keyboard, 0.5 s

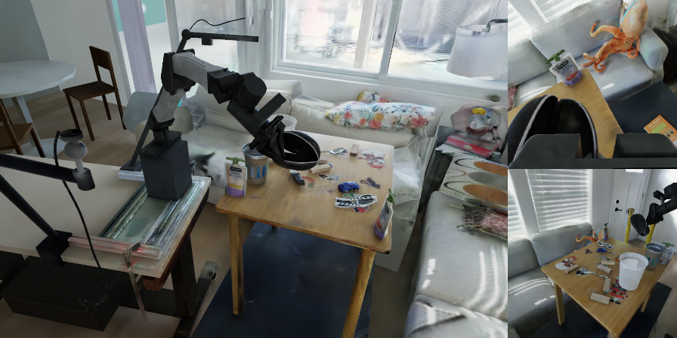R 74 447 741, 71 59 -38, -65 33 -69, 5. Camera 629, 0 54 84, 100 0 0

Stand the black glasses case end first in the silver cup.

> a10 r4 w40 i20 e7 l4 x5
